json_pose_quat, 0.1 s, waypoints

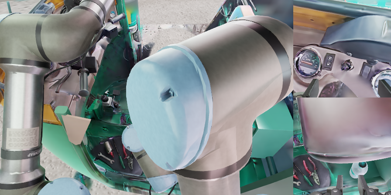R 329 41 100, 54 -14 -83, -26 -97 0, 26. L 746 527 368, -19 72 -67, 96 29 4, 87. Camera -122 1 840, 67 10 -74, 9 -99 -5
{"right": {"position": [0.329, 0.041, 0.100], "rotation": [0.038, 0.949, -0.125, 0.288], "gripper": 0.026}, "left": {"position": [0.746, 0.527, 0.368], "rotation": [0.316, -0.539, -0.737, -0.258], "gripper": 0.087}}

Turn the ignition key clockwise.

{"right": {"position": [0.328, 0.041, 0.100], "rotation": [0.039, 0.948, -0.127, 0.289]}, "left": {"position": [0.742, 0.529, 0.363], "rotation": [0.317, -0.532, -0.745, -0.247]}}
